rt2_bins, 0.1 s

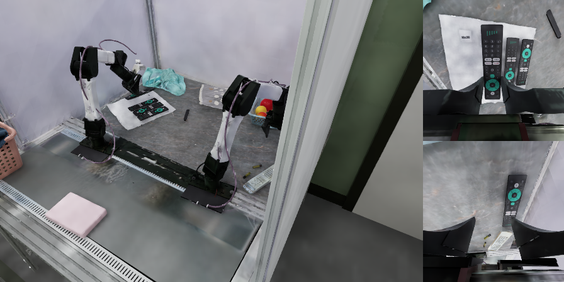R 361 -472 72, 25 -9 -96, -8 -99 7, 88. L 379 357 95, 45 -37 -82, -41 -90 18, 44. Camera -712 -644 902, 70 33 -64, 43 -90 0

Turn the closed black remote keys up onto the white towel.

0 128 126 128 128 128 128 0 129 130 127 131 127 127 255
